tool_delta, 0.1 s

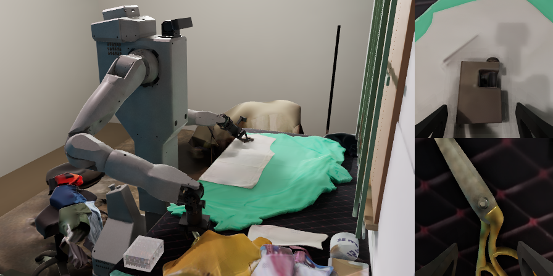R -45 847 1241, 2 98 20, 98 3 -20, 58. L 227 846 2325, 66 66 35, 47 0 -88, 68. Camera 879, 0 34 94, 100 0 0

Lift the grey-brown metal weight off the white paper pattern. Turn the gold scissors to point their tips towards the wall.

R500505509499500500501 L496498510501502500499
